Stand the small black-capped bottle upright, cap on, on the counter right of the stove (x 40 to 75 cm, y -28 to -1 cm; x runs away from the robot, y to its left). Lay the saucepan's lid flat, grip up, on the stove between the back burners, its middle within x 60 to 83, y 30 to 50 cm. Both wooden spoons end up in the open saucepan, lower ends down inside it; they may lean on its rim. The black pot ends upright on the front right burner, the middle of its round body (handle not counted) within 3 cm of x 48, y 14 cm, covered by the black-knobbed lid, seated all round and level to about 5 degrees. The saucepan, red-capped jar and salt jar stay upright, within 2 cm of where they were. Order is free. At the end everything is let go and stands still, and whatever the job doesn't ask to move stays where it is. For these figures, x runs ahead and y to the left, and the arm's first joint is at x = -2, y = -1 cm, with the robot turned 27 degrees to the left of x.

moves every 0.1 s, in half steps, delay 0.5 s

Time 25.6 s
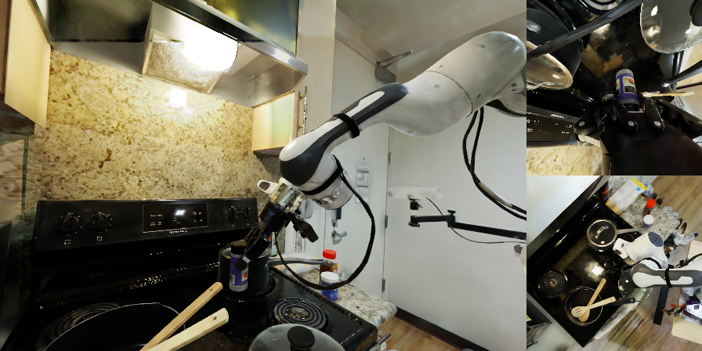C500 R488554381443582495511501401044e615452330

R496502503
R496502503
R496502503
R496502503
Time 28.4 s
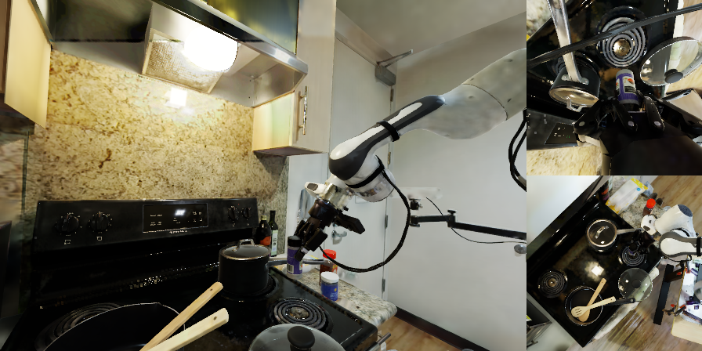C500 R528554401445583489518499402044e641450334

R592508534502488505490
R591514532502488505490
R586524529502488505490
R582532529502488505490
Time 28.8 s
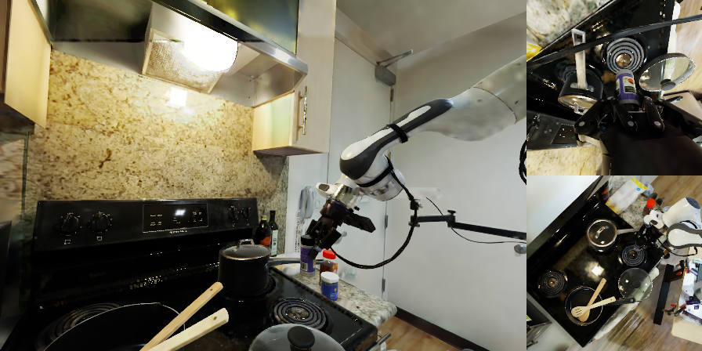C500 R538555405446583488521499402044e646451334

R577538529502488505490
R573548529502488505490
R569554532503488504490
R562560533503488504490
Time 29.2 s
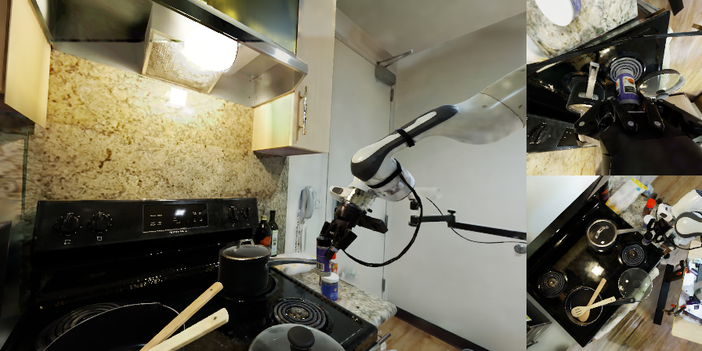C500 R552558412446583486524499403044e650452335

R535542524503492504490
R531542527503492504490
R533544532503492504490
R543552539503490504490
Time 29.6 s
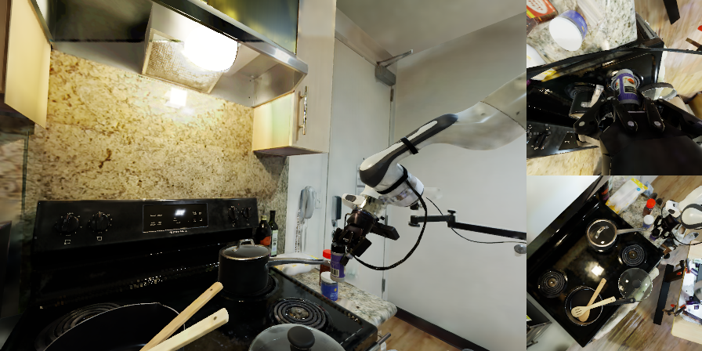C500 R565565416446583483528499404044e650452336

R532538538504492502490
R535544542506492501490
R532550543507492499490
R535558542507492499490
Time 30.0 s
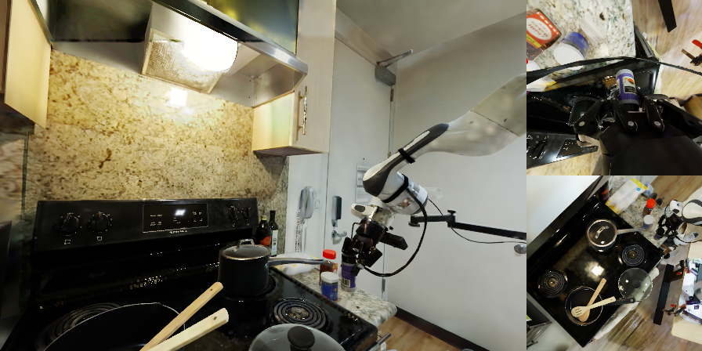C500 R573573418446582481531498405044e645452339

R532554538506494496490
R523554534506494496490
R511550528504496500490
R502546523
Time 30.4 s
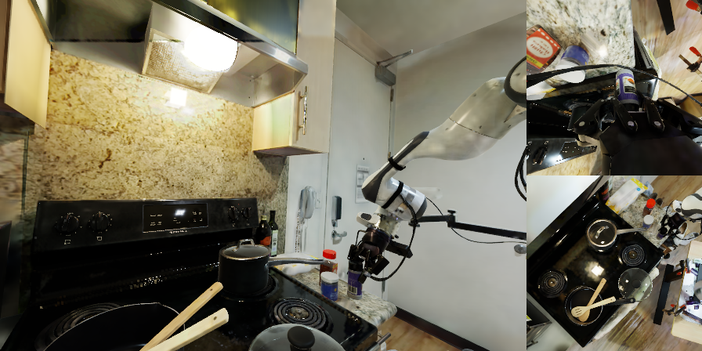C500 R579579421444580479533498406044e631452342

R501540521
R499532520504498504490
R497524519504498506490
R495518520504500506490
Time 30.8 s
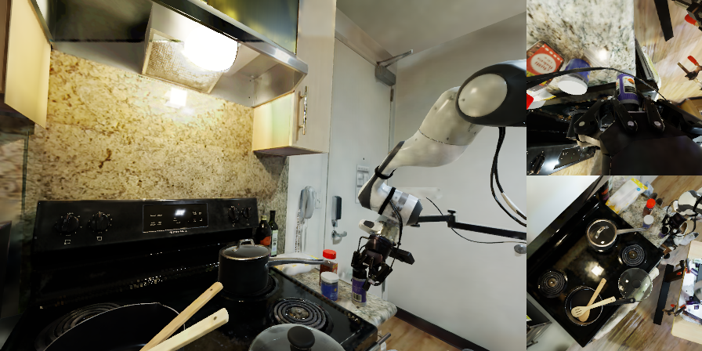C500 R584587423448582478535498407044e614456345

R493518519505500509490
R494518517505500509490
R494520517505500509490
R494514517505500507490
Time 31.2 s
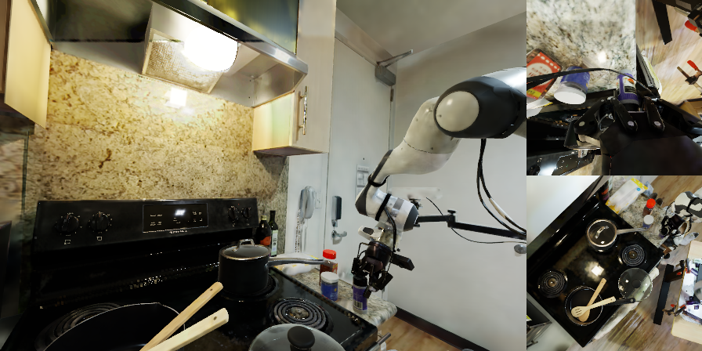C500 R585592424449583478536497407044e607459348

R492508516505500507490
R492504516505500507490
R492502516505500509490
R492502516505500509490
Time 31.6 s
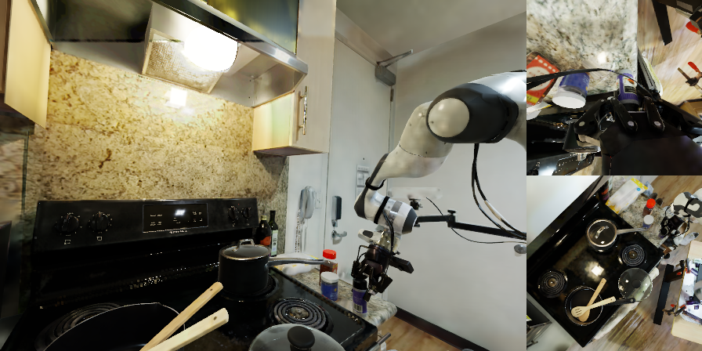C500 R585595424449583478536497407044e605461349

R492502516505500509490
R496502513504500506490
R497500510
R497500505
